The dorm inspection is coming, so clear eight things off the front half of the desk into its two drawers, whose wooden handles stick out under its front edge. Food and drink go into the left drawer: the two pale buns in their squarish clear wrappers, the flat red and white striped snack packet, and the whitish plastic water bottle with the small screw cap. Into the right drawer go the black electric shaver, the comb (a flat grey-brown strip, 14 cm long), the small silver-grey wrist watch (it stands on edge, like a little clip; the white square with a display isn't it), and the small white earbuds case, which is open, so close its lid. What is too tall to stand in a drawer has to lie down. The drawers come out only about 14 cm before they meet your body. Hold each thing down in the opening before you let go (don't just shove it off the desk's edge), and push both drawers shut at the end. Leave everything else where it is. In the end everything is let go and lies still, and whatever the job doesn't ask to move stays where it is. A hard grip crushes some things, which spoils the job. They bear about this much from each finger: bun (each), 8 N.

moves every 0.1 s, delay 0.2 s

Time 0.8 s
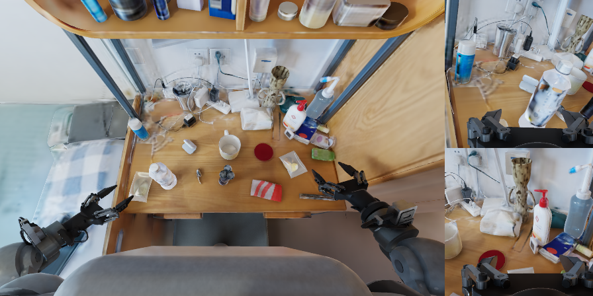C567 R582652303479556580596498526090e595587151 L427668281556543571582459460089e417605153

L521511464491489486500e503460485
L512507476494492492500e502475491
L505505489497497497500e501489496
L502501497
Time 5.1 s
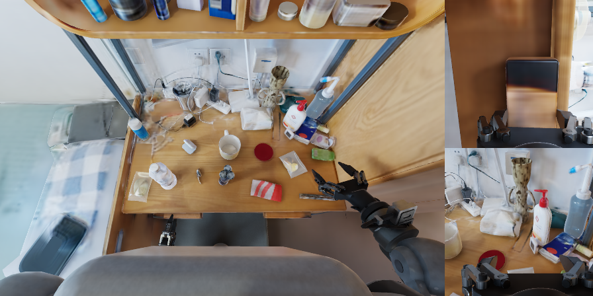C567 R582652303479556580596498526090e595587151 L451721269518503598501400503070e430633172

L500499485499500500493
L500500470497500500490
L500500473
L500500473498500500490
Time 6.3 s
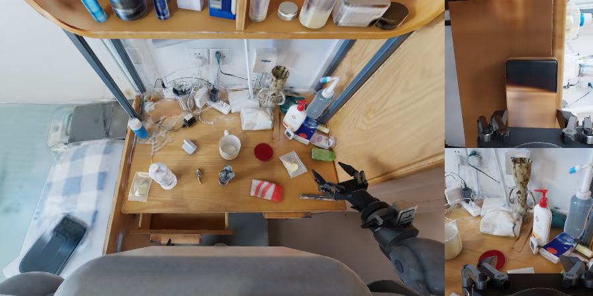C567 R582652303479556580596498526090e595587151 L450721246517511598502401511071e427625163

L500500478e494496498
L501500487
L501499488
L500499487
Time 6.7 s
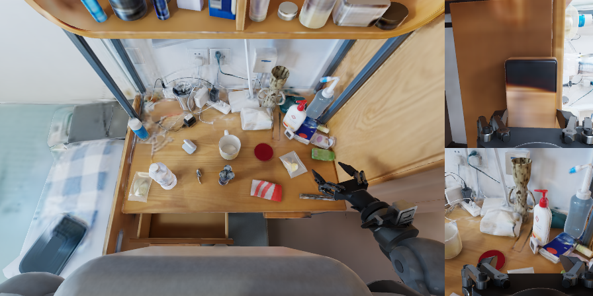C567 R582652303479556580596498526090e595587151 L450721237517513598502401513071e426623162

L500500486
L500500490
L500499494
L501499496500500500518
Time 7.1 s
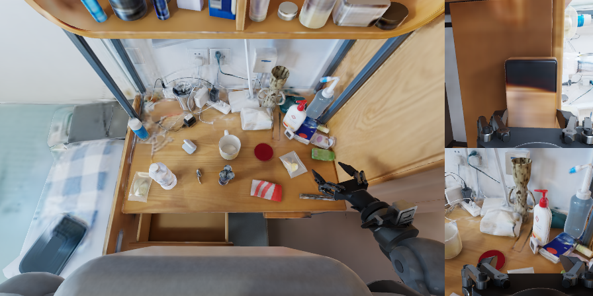C567 R582652303479556580596498526090e595587151 L450721234517513598502401513071e427623161

L501499496500500500518
L500500496499500500515
L500502497499501500505
L500501498
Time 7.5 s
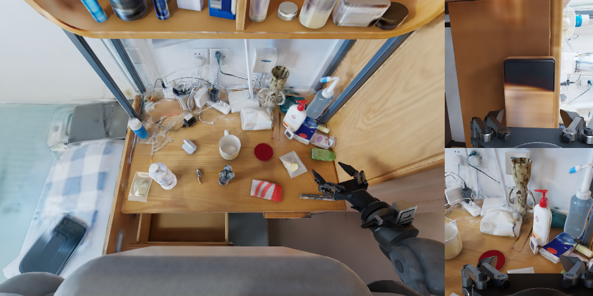C567 R582652303479556580596498526090e595587151 L451721233517513598502401513086e427623161

hold
hold
L500493493
L500485484
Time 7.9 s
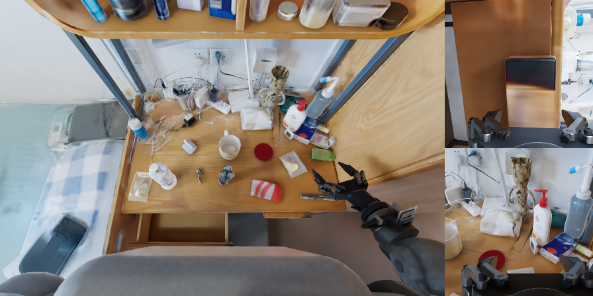C567 R582652303479556580596498526090e595587151 L451721232518513598502401513088e426621160

L500482484498502506500
L499482492496504511500
L498480500497506514500e473467487
L499480501497507515500e472466490
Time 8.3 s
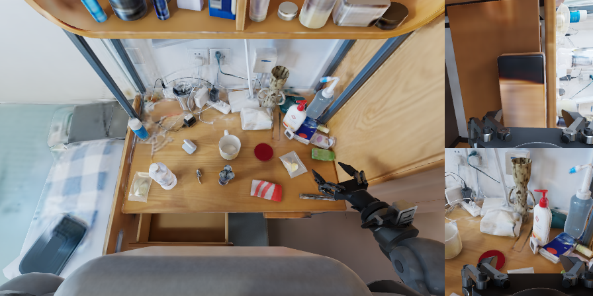C567 R582652303479556580596498526090e595587151 L451716227520518596511402516088e422614156

L502481500496507514500
L502480499496506514500
L500480501496506515500
L500480503496507515500
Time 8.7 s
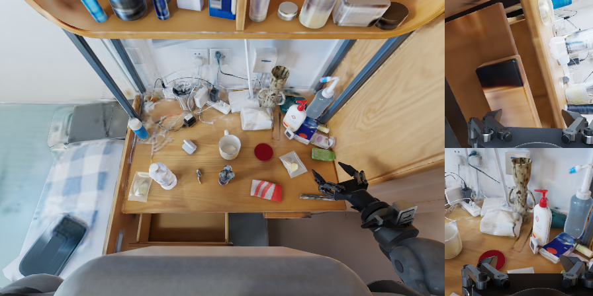C567 R582652303479556580596498526090e595587151 L451710227524528593531407520088e414603152

L500480505496507515500
L499480505496506515500e499464489
L500477508496506514500e507462486
L497476511496505515500
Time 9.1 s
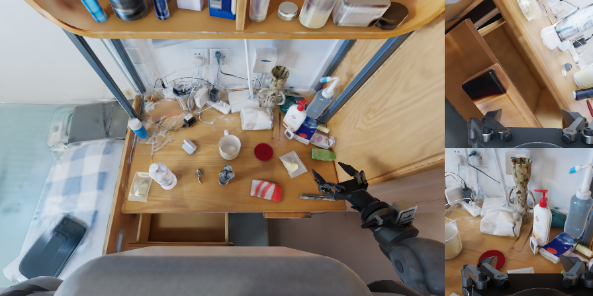C567 R582652303479556580596498526090e595587151 L452703228526541587556420521088e405587151

L497474516496506515500
L499474517496506515500e507466492
L500474518497507515500e516467489
L497475518497506515500
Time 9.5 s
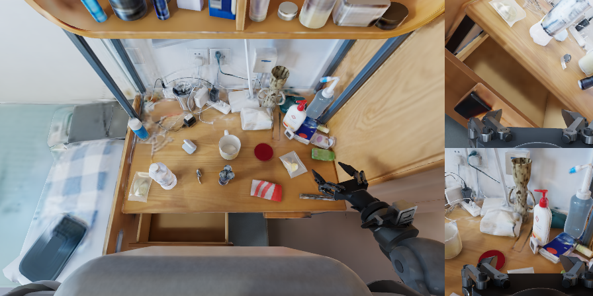C567 R582652303479556580596498526090e595587151 L452694232524553581574436520088e406574148

L497476519496506515500
L499475518496506515500
L499483513498503508500
L499492506
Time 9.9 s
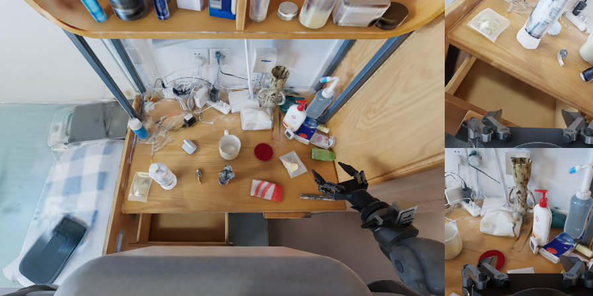C567 R582652303479556580596498526090e595587151 L451687237520562576587453516088e408565146

hold
hold
hold
hold
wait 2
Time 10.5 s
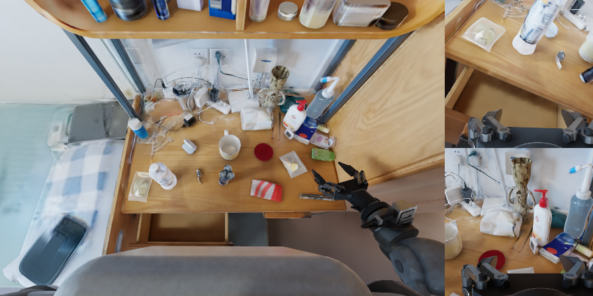C567 R582652303479556580596498526090e595587151 L451684240518563575589457515088e408562146

hold
L494506506499502502500e493507503
L479520525498507507500e472525514
L458529557498513514500e449544531
L440526586500517522500e437551549
L432509603503516526500e438545560
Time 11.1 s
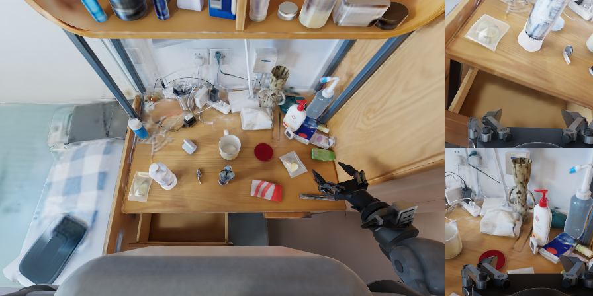C567 R582652303479556580596498526090e595587151 L445690245518568571593464511088e401567151

L439491600504512525500e450531558
L461485571504508517500e470517540
L486489533503504506500e488506517
L497497507
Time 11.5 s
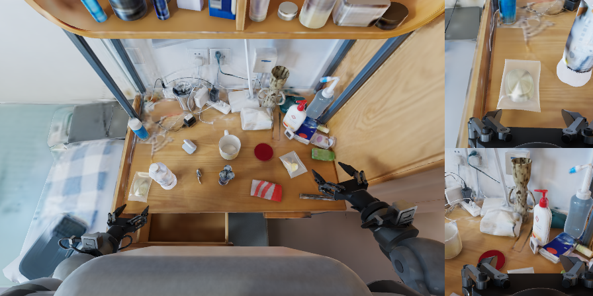C567 R582652303479556580596498526090e595587151 L419693284507572569600499490088e379582171

hold
hold
hold
hold
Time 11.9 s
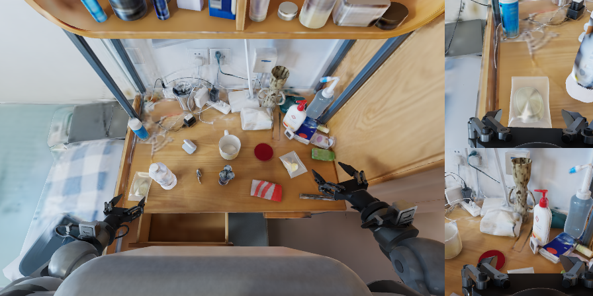C567 R582652303479556580596498526090e595587151 L419692286507571570599500490088e377584174

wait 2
L501511509
L501518517
L501519518501500501500
L500511510
L501510508500500500493
L501510509500500500493
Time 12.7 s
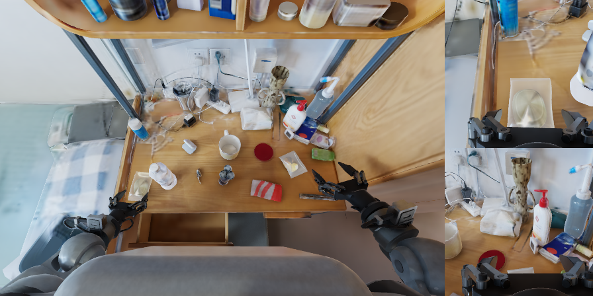C567 R582652303479556580596498526090e595587151 L419698291507571570599500489088e377592178

L502510509500500500495
L502508507
L502506506
L502505505
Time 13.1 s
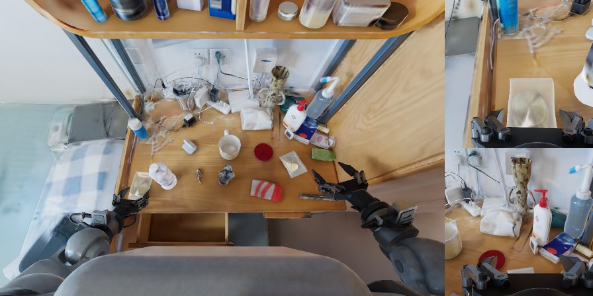C567 R582652303479556580596498526090e595587151 L419701294507571570599500489082e377596180

L502505504
L501503503
L501503502
L502504503
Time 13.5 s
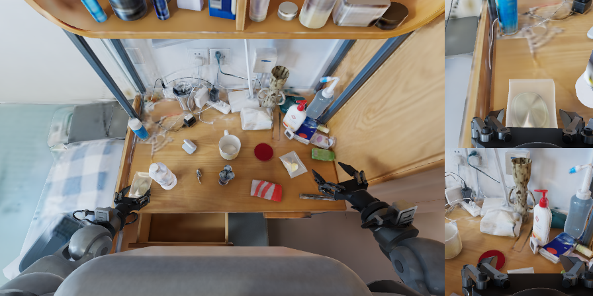C567 R582652303479556580596498526090e595587151 L419703296507571570599500489082e378598181

L502504504
L501503503
L501502501
hold
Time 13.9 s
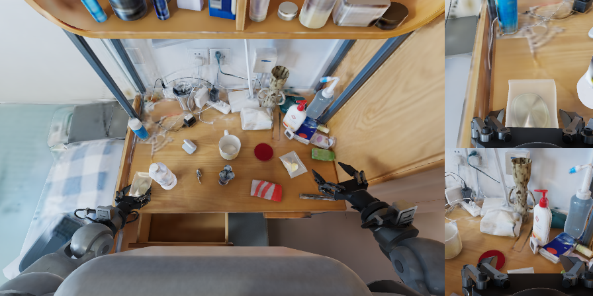C567 R582652303479556580596498526090e595587151 L419704297507571570599500489082e378600181

hold
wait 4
L500500500500500500495
L500500500500500500495
L500500500500500500494
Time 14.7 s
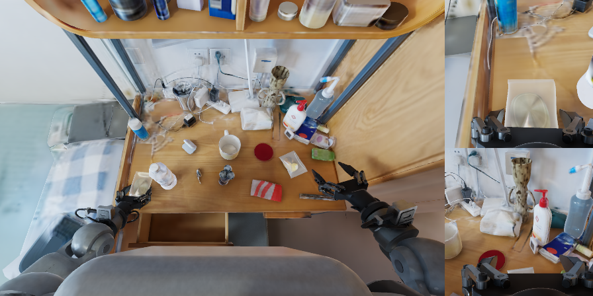C567 R582652303479556580596498526090e595587151 L420704297507571570599500489082e378600181

L500500500500500500494
L500500500500500500494
L500500500500500500494
L500500500500500500494
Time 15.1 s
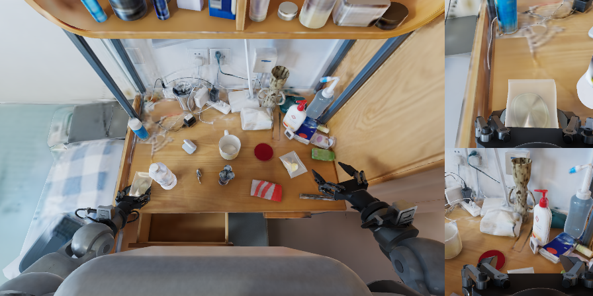C567 R582652303479556580596498526090e595587151 L420704297507571570599500489075e378601181

L500500500500500500495
hold
hold
hold
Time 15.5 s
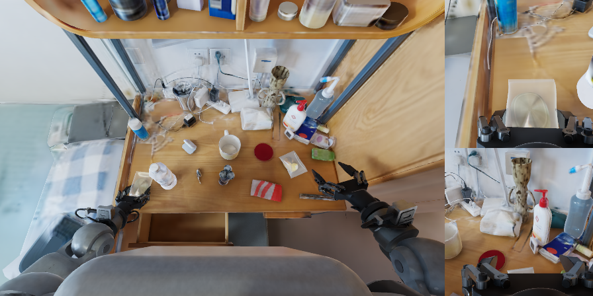C567 R582652303479556580596498526090e595587151 L420704297507571570599500489070e378600181

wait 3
L500491500
L500483500
L500469493
L501460484
L502460478
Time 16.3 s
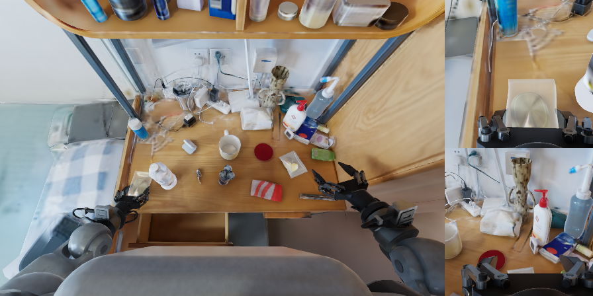C567 R582652303479556580596498526090e595587151 L420700296507571570599500489070e377597180

L502463478
L501478487
L502491497
L500497502
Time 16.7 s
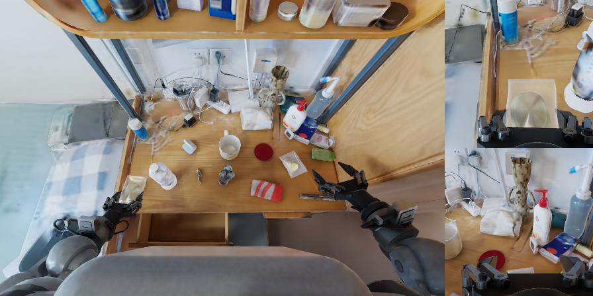C567 R582652303479556580596498526090e595587151 L420687288507571570599500489070e376583175

L500498502
L500498502
L500498502
L500498501
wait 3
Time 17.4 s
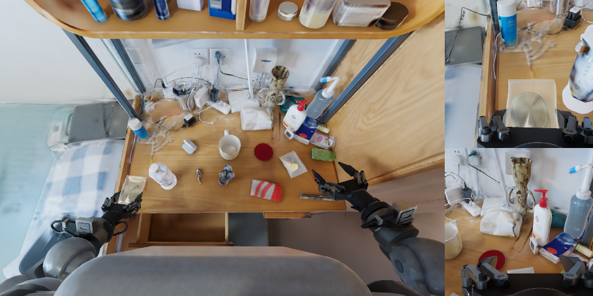C567 R582652303479556580596498526090e595587151 L420685288507571570599500489070e376581174

hold
L506504487497499500500
L513508474493498500500
L516510470492498500500
L516509472493498500500
L517510468492498500500
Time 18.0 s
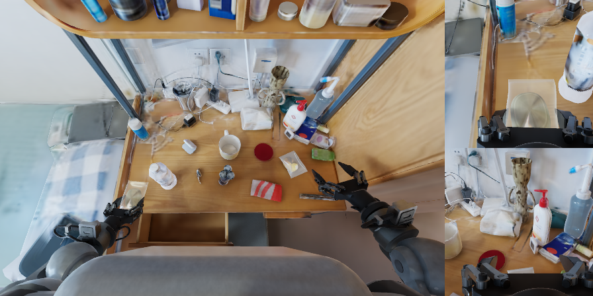C567 R582652303479556580596498526090e595587151 L422687282505575566600501491070e377580172

L519511465491498499500
L519511466491497499500
L519511466492497500500
L520510467492498500500
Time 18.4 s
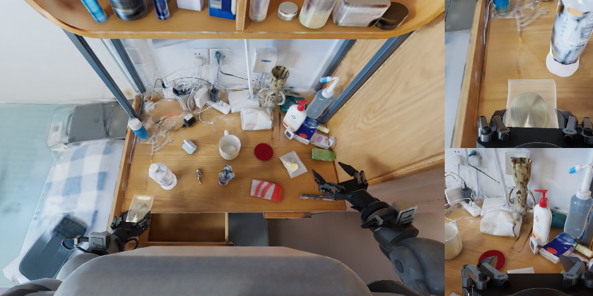C567 R582652303479556580596498526090e595587151 L428691270503581558600500495070e379580170

L519512467491498499500
L518514469491498500500
L516513474492498500500
L512518487493499499500
